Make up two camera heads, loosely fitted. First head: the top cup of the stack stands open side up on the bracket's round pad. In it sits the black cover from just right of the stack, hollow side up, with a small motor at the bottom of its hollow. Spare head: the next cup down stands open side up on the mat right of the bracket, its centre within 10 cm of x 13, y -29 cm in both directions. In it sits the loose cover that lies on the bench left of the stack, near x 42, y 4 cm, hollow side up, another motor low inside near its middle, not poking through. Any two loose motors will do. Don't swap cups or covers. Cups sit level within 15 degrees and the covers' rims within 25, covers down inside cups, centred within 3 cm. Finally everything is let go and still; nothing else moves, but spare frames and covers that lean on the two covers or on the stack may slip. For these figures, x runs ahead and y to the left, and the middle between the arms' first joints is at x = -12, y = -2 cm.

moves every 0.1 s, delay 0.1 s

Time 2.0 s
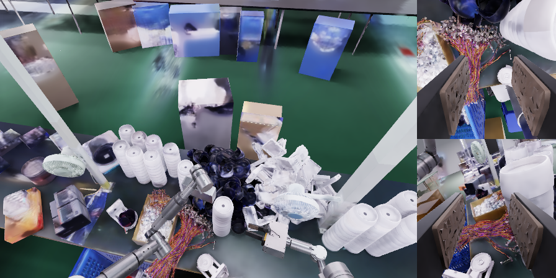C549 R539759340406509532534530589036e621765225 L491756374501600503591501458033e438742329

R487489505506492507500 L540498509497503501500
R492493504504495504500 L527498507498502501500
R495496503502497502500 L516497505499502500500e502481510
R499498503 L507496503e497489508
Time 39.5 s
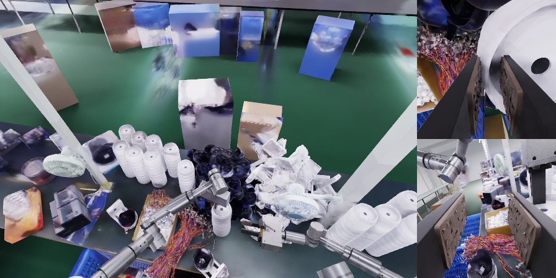C549 R534756341402500522521527594034e681727276 L504776375501600499589499454009e431738336

L496499505501499500492
L499499502500500500493
L500500500500500500493
hold
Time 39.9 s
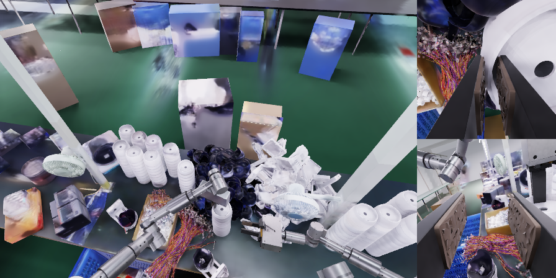C549 R534756341402500522521527594034e681727276 L503776375500600499589499454009e431737336

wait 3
L500494500
L500488500
L500477500
L500467500
L499470497500500496493
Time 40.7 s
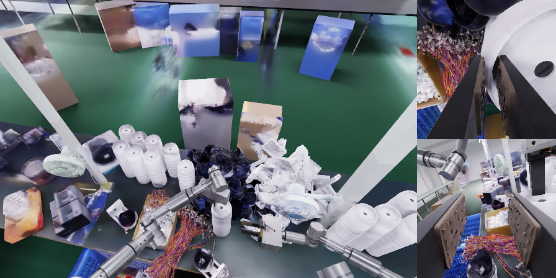C549 R534756341402500522521527594034e681727276 L502767375500600499589500454009e431735337

L498476494499501493493
L495489489497501487493e477518499
L492498485497501481493e468534492
L487503480496502476493
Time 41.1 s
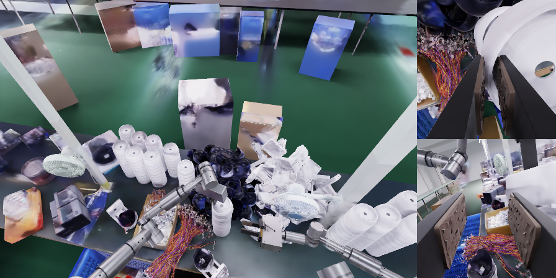C549 R534756341402500522521527594034e681727276 L501760371519598497586482453009e424741335

L486504476494502472493
L486506475493501472493
L487506475494501471493
R497500501 L490505476494502470493
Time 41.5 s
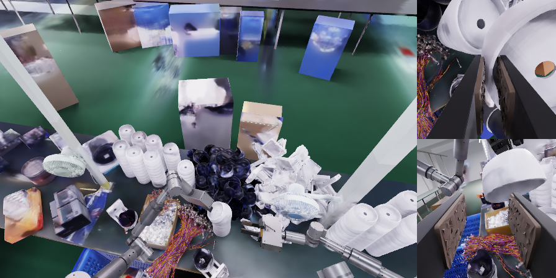C549 R534756341402500522521527594034e680727276 L496760361559580489567444452009e411762319

R494500501 L493505476493502471493
R487500503 L496506477493501471493
R482500505 L499505477493501471493
R477499506 L502505478493502471493e491518443
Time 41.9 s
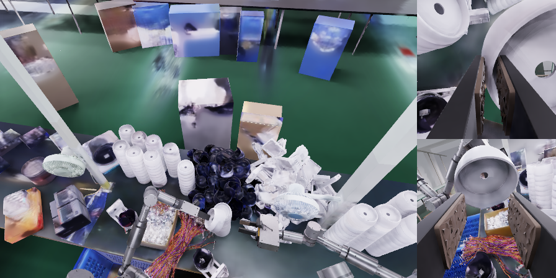C549 R530756342403500522522526594034e679730280 L495762351587545481533417456009e405776294

R473499506 L506505479494502471493e491512450
R475498505 L505506483494501476493
R479498504 L506505486494501480493
R486499504 L505502491496501486493e494502484
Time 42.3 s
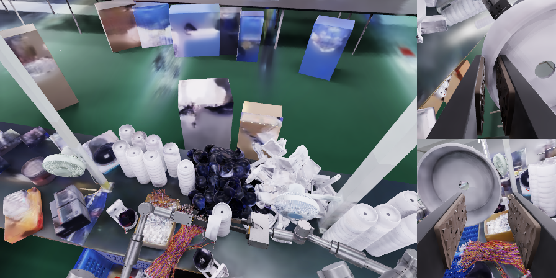C549 R520756345403500522522526594034e675735289 L498763343597508477498408461009e404781277

R491500502 L503501494498500492493e485501494
R495500501 L500502498499500497493
hold
hold
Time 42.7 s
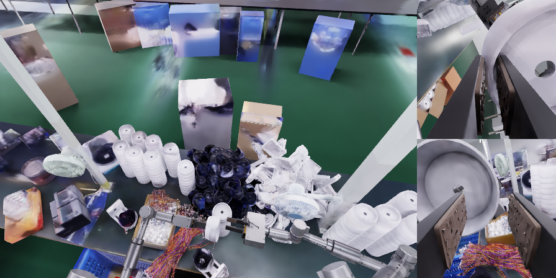C549 R517756345402500522521526594034e673736292 L499763343597500477491407464009e402781274

hold
hold
R495500503499499500500
R489501505499498499500
R480502509500496498493
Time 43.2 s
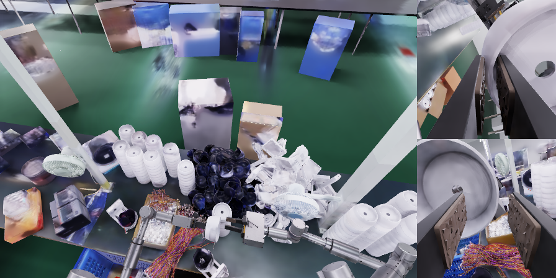C549 R515756346402501521520527594034e671736297 L499763342597500477491407464009e402781274

R473502512500494498493
R477500510501496499500
R484500505
R492500502500500500472
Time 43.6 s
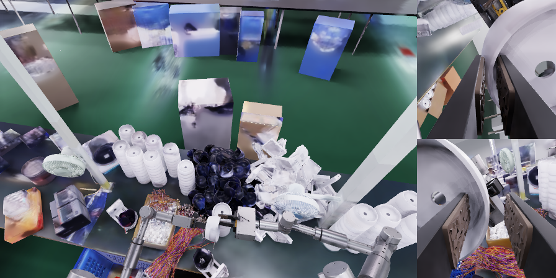C549 R506757350401503516516527595028e667736309 L499763342597500477491407464009e402781274

R498499500500500500472
R500500501500500500491
hold
hold
